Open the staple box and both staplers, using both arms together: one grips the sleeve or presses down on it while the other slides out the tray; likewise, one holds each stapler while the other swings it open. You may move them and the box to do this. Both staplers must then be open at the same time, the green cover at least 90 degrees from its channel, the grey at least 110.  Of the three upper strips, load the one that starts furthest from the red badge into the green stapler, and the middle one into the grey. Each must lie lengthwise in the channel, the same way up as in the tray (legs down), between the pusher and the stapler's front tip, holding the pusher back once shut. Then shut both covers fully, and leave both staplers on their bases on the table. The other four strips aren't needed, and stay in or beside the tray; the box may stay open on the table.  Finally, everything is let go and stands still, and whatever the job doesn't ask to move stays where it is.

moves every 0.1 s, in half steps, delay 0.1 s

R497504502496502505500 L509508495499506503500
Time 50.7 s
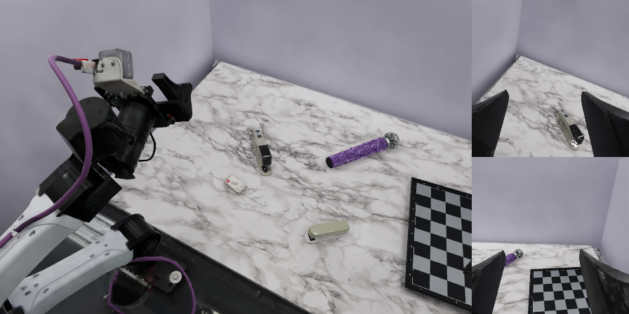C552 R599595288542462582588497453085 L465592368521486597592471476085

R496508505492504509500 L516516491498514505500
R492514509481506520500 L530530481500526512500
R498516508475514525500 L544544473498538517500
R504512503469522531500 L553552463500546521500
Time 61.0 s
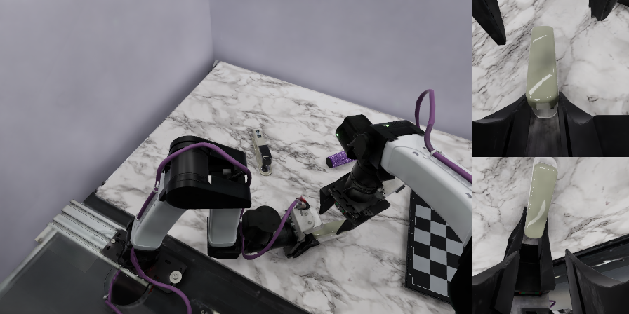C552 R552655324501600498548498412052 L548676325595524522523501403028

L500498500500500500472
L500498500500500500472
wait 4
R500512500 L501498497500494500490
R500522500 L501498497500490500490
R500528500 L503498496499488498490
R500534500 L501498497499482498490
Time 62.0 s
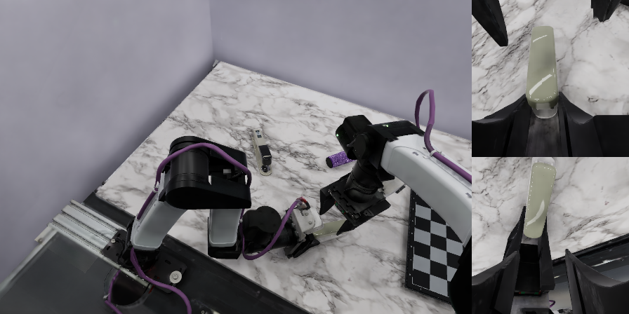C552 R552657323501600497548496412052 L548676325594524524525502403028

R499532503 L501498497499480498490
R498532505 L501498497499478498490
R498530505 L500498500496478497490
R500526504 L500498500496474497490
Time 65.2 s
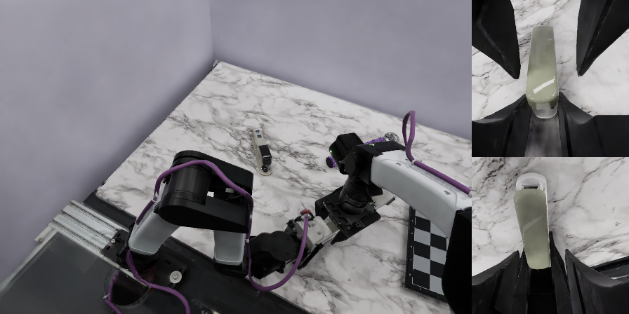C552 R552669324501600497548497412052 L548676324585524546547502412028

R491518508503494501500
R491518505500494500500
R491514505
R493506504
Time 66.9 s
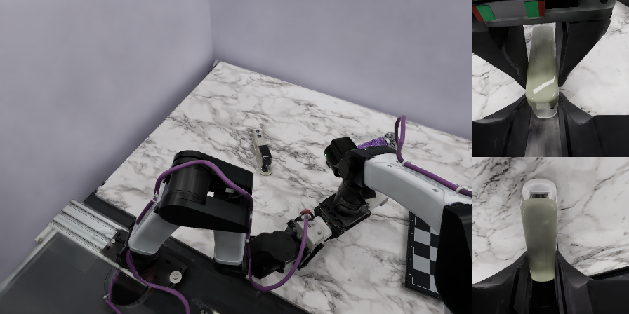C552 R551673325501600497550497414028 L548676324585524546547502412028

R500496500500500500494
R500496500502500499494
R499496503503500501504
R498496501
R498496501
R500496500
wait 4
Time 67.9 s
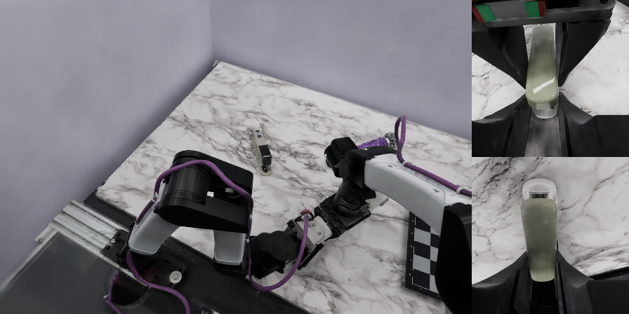C552 R551672325501600498550497414028 L548676324586523546547503412028

R500494500500500500507
R503490501
R505480504
R508472507
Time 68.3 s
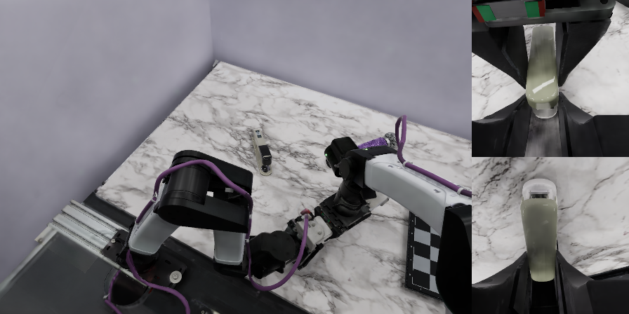C552 R551672325501600498550498414029 L548675324586523546547502412028

R512464509
R515458510
R517454513 L500506500
R519452517 L498510501
R522452519 L496514500
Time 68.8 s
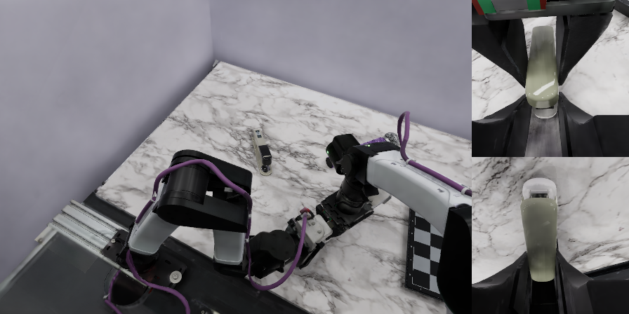C552 R552669325501600496550496414029 L549673324586520546547500412028

R524452523 L494518501499500507490
R528456525 L494520501500500509490
R534458527 L494520501500500509490
R537462529 L493520499501502511490
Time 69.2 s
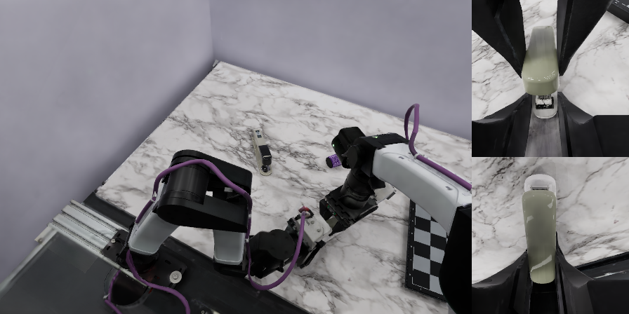C552 R553665326499600495550497414029 L549673324586520547548499412028

R543466531505500497500 L495518498500502509490
R544472533504500495500 L496514500501502506490
R544476533 L499506498
R543482531
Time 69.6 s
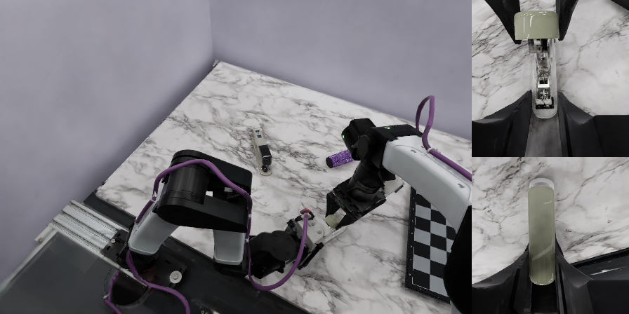C552 R557660328498600497551498414029 L548675324586523546547501412028

R541488532
R541496532
R541502532
R542506534
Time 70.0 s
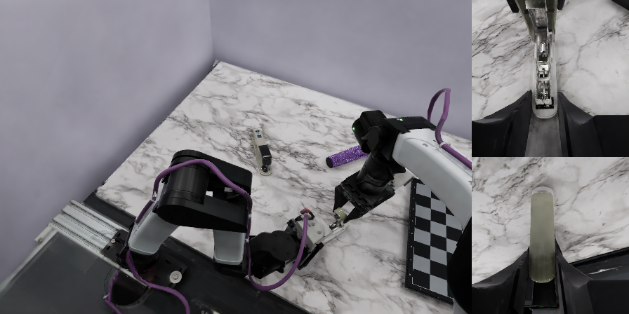C552 R561658330498600497551499414029 L548675324586523546547501412028

R544508533
R547512535
R551514538
R552520540502504495500
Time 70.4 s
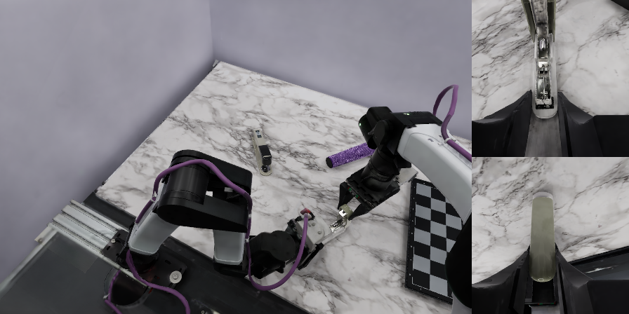C552 R563657331497600496552498415029 L548676323586523546547501412028

R550522540502504495500
R547522538502506492500
R544524537502506492500 L501496502
R544526537504506491500 L501496502
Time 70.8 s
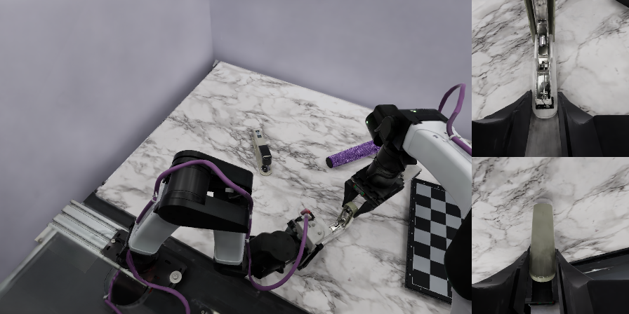C552 R566657332496600496553499415029 L548676323586524545546502411028

R547528538504506491500 L501496502
R544528537504506491500 L501496502
R544532537502506492500 L501496502
R544534537502506492500
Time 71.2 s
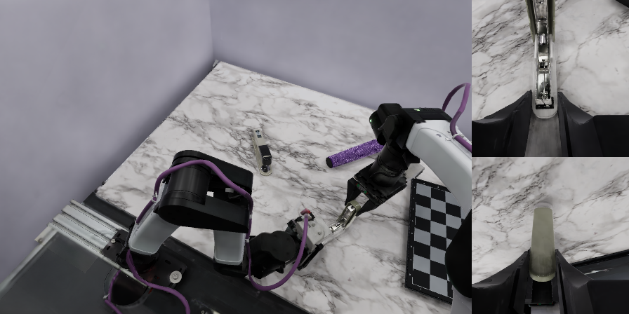C552 R568657333496600496553499415029 L548676323586524545546502411028

R540534535502506492500
R535532533502506492500
R531532531501506490500
R528532530501506490500
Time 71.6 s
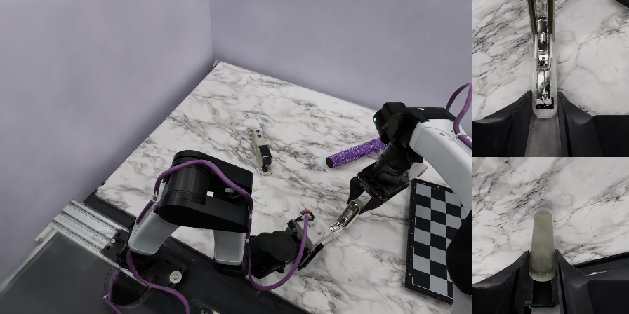C552 R569657334496600497553500415029 L548676323586524545546502411028

R527532528500506491500
R527532528500506491500
R526530526502506492500
R520528523502504492500
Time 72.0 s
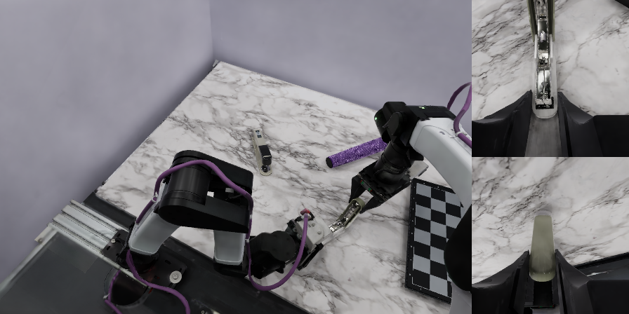C552 R572658336498600496551498414029 L548676323586524546547501412028

R506522515
R493514504
R482506496
R475502493498498508500
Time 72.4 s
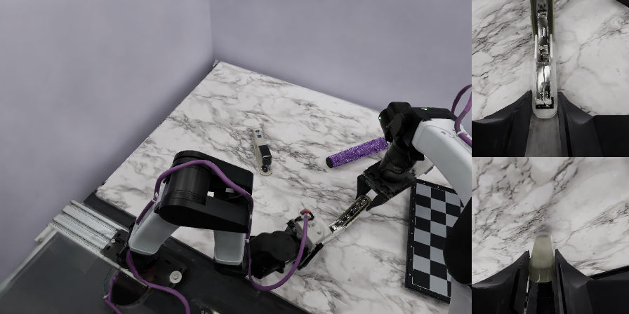C552 R576661339504600498549497413028 L548676324586524546547502412028

R475500493498498508500
R477500492498498508500
R477500492497498506500
R480502493497498506500
R480500493497498506500
R480502493497498506500
R480502493497498506500
R480500493497498506526 L502498499500500500506
R480502493497498506526
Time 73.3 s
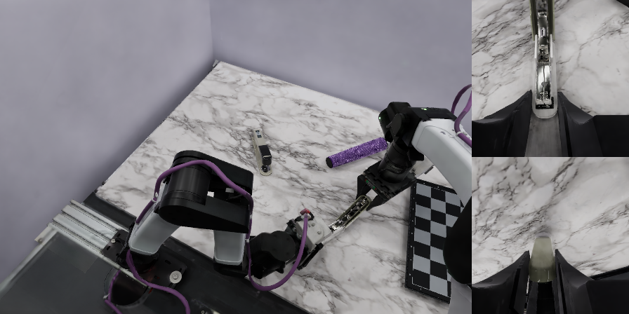C552 R576661339503600499550497413033 L548676324586524546547502412028

R484500493497498506520
R507494487
R517490490
R517490490
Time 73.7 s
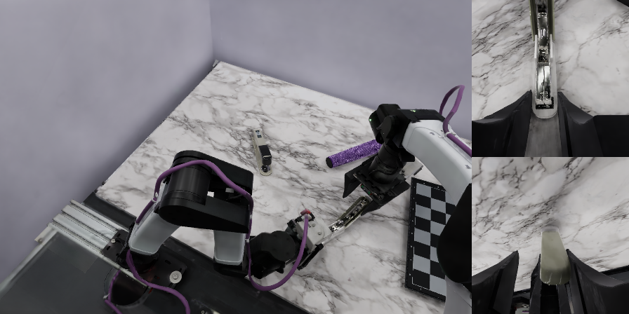C552 R571663339499600498552498414054 L548676324586524546546503411029

R517490493
R518490495 L500496500499498498515
R513490495 L500494500499498498515
R509490495 L500494500499498498521
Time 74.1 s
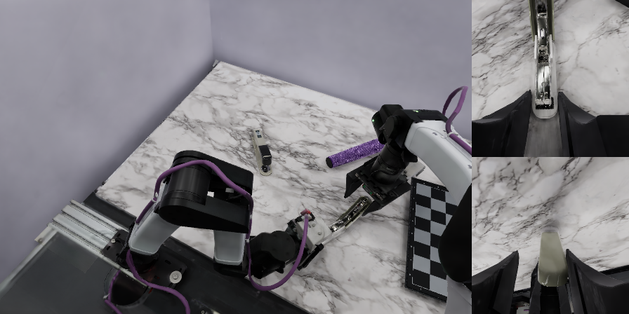C552 R572663339499600498550499413054 L549676323586523545546502411042

R504490495 L499496503500498500509
R503490496 L499496503500498500506
R501490497 L499496503
R502490499 L499496503
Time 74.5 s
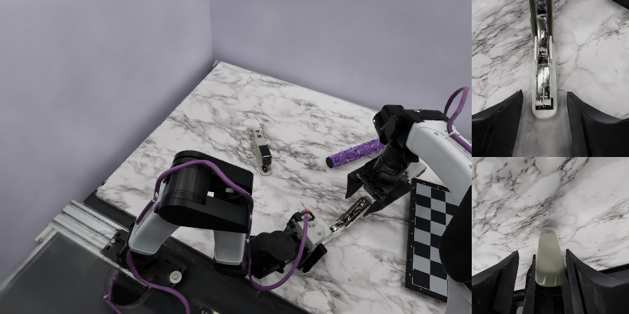C552 R573663338499600497550498414054 L549676323586523545546502411051

R503492501 L499496503
R501474502 L489492497
R501458502 L478486489
R490440506504492495500 L464470481498498497500
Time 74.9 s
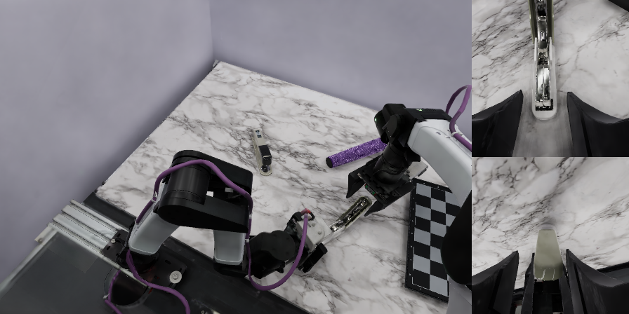C552 R573660337499600496551497414054 L549673322587521545546501411051

R476422518509482495500 L450464476497498495500
R458434524512470493500 L444452479496496493500
R441450522513458490500 L445444483496496493500
R447478512508464493500 L456462491496494497500
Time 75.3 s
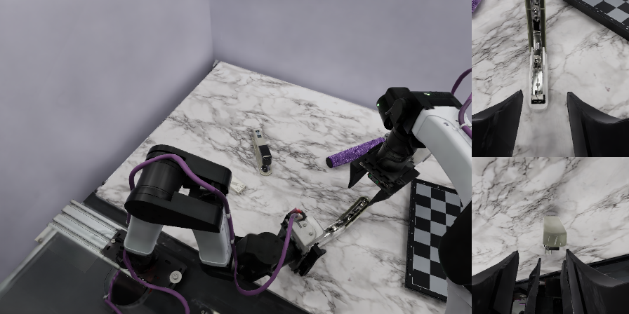C552 R568650340502600503561501421054 L544660317589513544544494411051

R446488514507460492500 L454470508497492506500
R449484524511458491500 L450482521496490514500
R442478535516452488506 L433494536495488524500
R434484537516448488506 L422498541491486526500
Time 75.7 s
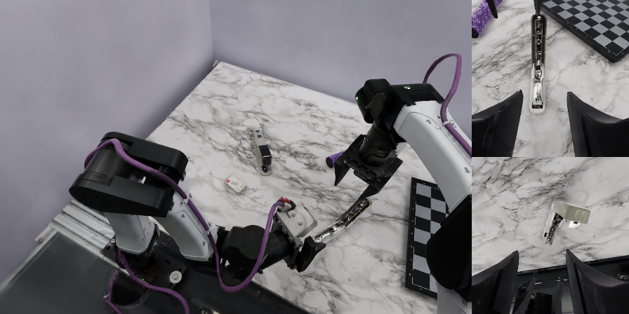C552 R561645341504600508574503433055 L540649318589510545546489412051

R426494535514446488505 L413512549490482531500
R427502534511446487500 L405528556489480538500
R452516529506462490500 L423552543493484541500
R457518529506464490500 L421560542492486543474
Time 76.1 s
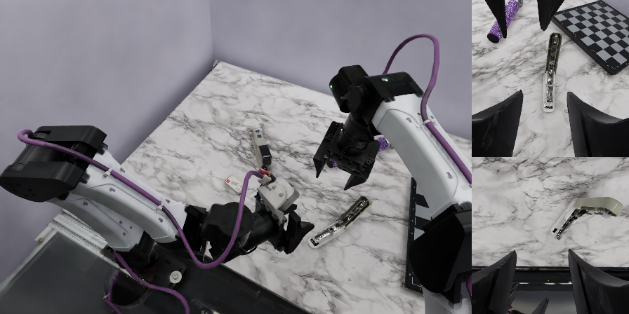C552 R550641344505598517589504454059 L530638324586512550551482416051

R457518529508464489500 L419560543492484546474
R458516531508468491500 L424552540492486543481
R450520533509466492500 L421534542490484540500
R445522533510464494500 L421528542488484544500
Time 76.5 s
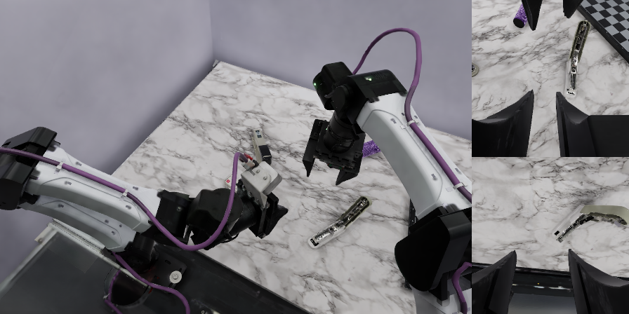C552 R546640345505598521595502468059 L520640330580523556559485421025

R445524538511464496500 L419528543487484546500
R444528543514464497500 L413524545485484547500
R439532546517462497500 L409524542484484548500
R438532549518464499500 L410526539482486549500
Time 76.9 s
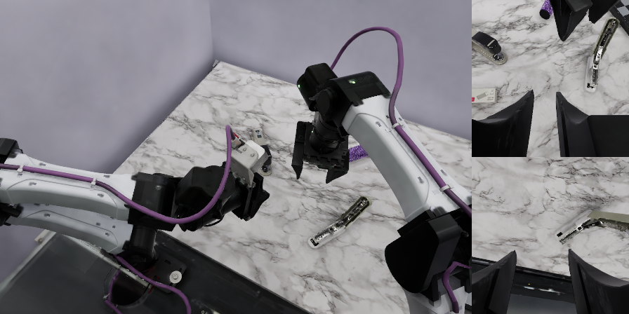C552 R540640346503597525599501485059 L510637338570535562568489428025

R436540550518462499500 L410516537480486546500
R437548547516462500500 L411508534478486542500
R435556544514462501500 L412500531478488538500
R447552537510472501500 L435508516481494531500
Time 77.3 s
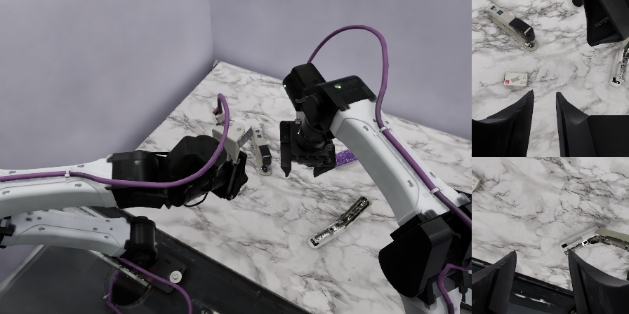C552 R534642349499595531600500502059 L499632347558548566577492437025

R444550539512472505500 L436506513483496530500
R439550539513470507500 L434502514481496531500
R432560538514466508500 L425486526481492531500
R438550533511470508500 L440490520482494526500
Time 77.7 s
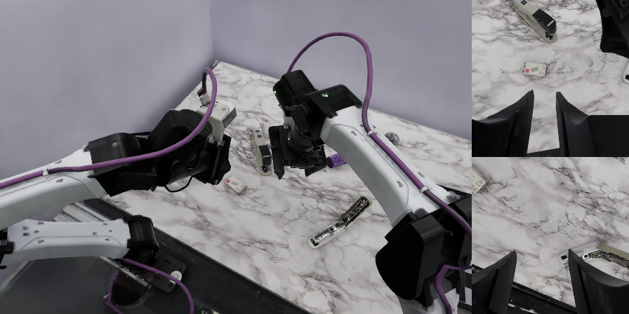C552 R530646351497594534599499514059 L489627352550554567583492444025

R432546534513470511500 L444496515481498527500
R429542538516468512500 L443502514477500529500
R428550539516464512500 L431492525476494530500
R435546532513470511500 L448492518480498525500
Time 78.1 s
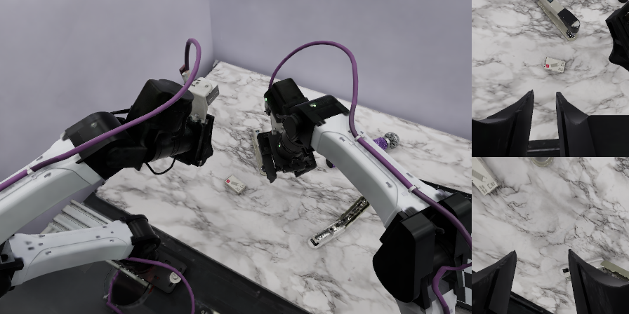C552 R525651353491593537596499527059 L479622357541561568588495452025

R426546535514464513500 L444502506481502522500
R418554537516460512500 L435512498478504522500
R423556534514462513500 L438514496479502519500
R417568533513460511500 L448518490483506514500
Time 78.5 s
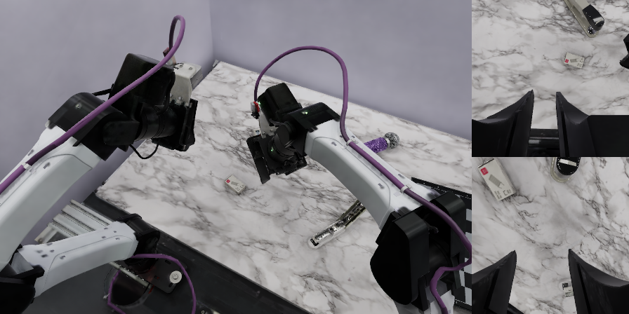C552 R518653356481590540591500542059 L467619361530566569592499460025

R418572530513458511500 L472526479485514511500
R422570533513460511500 L480534477486514508500
R424564529511462512500 L485532481486510508500
R429558529510468510500 L495534482486510508500
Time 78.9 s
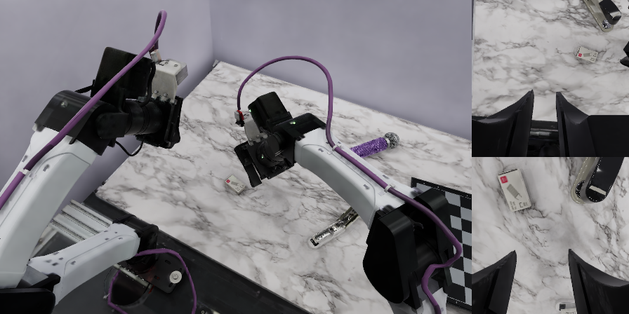C552 R512659358474588540584499555059 L464618360531566568591500458025

R436552525510472510500 L501536486483510507500
R439546523509476511500 L501538490482508508500
R443540521509478511500 L501538490482506508500
R450538517506482510500 L500538491483504507500
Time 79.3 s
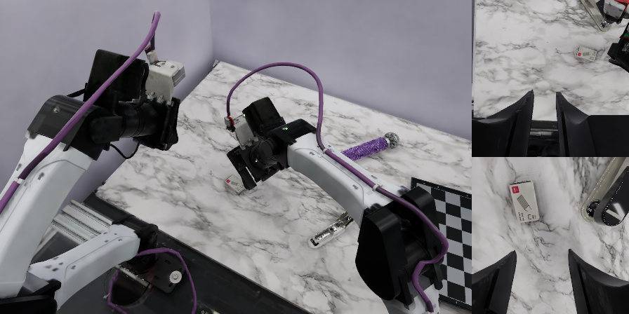C552 R509661359470586540578498562059 L464618359533566567590501455025

R452542516505482509500 L501536493483504507500
R451544514505482509500 L499526494489502504500
R449544515505482509500 L498510497495502503500
R451540514505484509500
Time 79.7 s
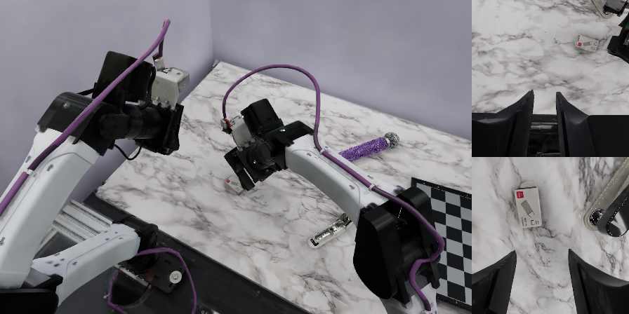C552 R507663360467586540575498566059 L464623358532572562589500454025

R455534514503488510500
R457530513503490510500
R459526514503492510500
R460526515504492511500
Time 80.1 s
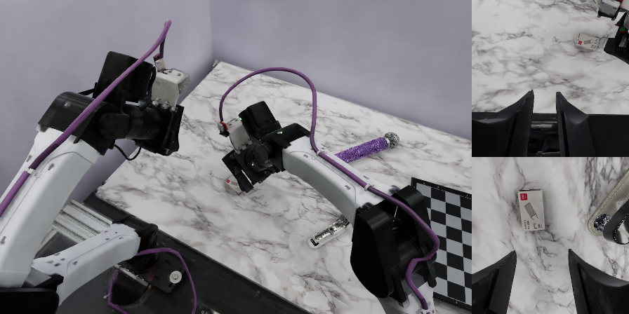C552 R506664360467586539573497568059 L464623358532572561589500454025

R460526515504492511500
R464522513503494510500
R474510510504496507500
R484494509505498504500
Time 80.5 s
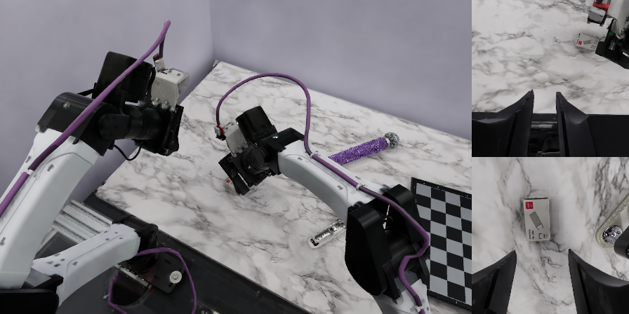C552 R502670360463585537571500570059 L464623358532572562589500454025

R492482511505500504500
R499480510505502504500
R503486505
R507496501
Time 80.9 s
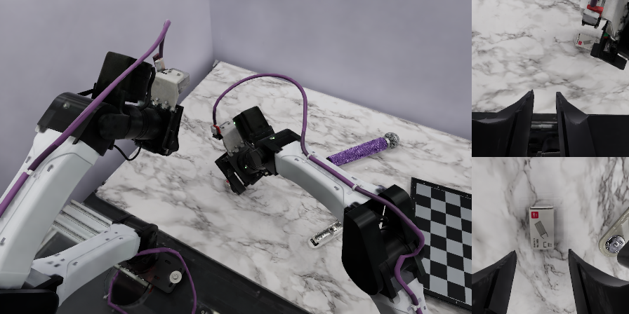C552 R500668362461583539571500571059 L464623358532572562589500454025

R508498498
R508498498
R507498496
R505498497
R504498495
R504498495
R504498495
R504498495
R504498495
R504498495
R504498495
R503496496
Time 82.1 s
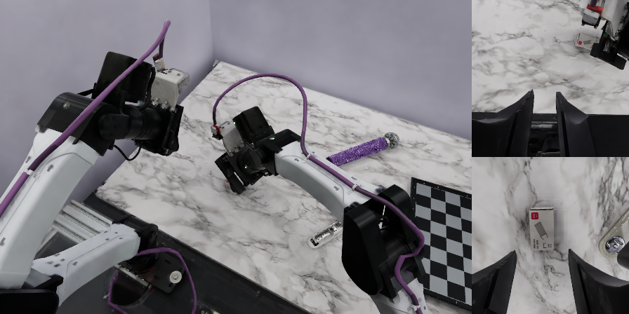C552 R500669361461583539571500571059 L464623358532572562589500454025

R502494499
R500492500
R500494500
hold
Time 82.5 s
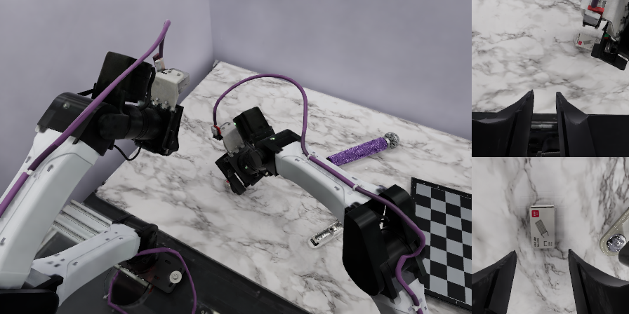C552 R501668361461583539571500571059 L464623358532572562589500454025

hold
hold
R501504502
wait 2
R496512505499500498495
R492520509499498498495
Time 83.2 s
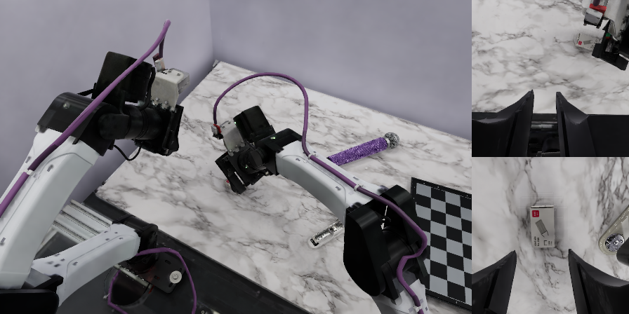C552 R501667361461583539571500571059 L464623358532572562589500454025

R490530510501498497490
R487536514502498499490
R488544516502498499490
R489550518502500499495
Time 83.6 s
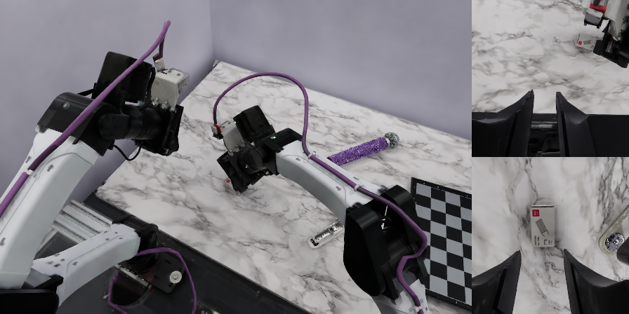C552 R501667361461583539571500571045 L464623358532572562589500454025

R489550518
R490554515
R492558514
R492560511
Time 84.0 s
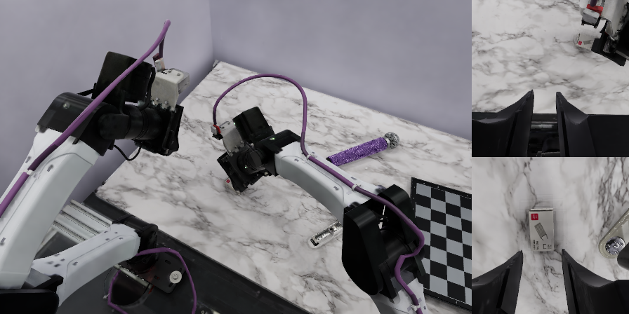C552 R500669362460583540571500571044 L464623358532572562589500454025

R494558510
R495556507
R496554505
R496554505
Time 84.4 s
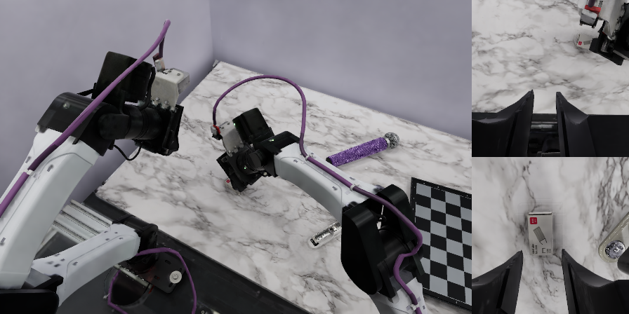C552 R500669363460582541571500571044 L464623358532572562589500454025

R497554504
R497554504495500496495
R498550501495500496495
R500534500496498497490
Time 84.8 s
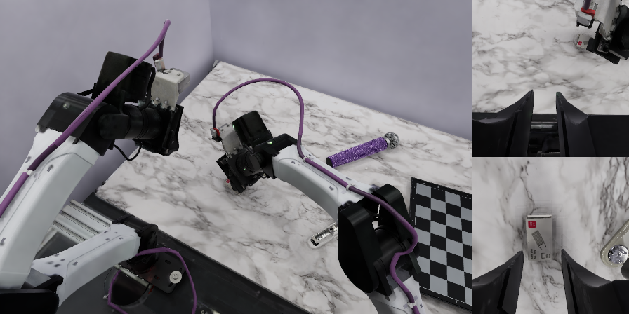C552 R500675363461584539571500571040 L464623358532572562589500454025

R497506504502498499490
R496486505504498503490
R497486502503498501490
R497488502503500501495
